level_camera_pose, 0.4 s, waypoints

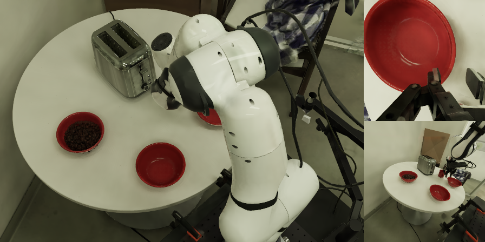R 36 1207 830, 29 95 7, -94 30 -18, 40. Camera 1295, 0 85 52, 100 1 0
R509802457529595507406530482040

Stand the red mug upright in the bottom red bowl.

R492792489500600499410500456041
